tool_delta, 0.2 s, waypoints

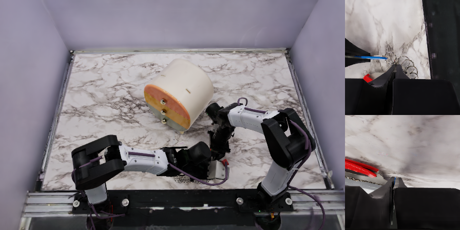R 157 944 324, -23 93 -27, 97 19 -14, 3. L 134 927 264, 73 69 -2, -14 11 -98, 3. Camera 965, 0 87 49, 100 0 0

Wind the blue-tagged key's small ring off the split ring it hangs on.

R499497494502502500497 L496502501499499500497
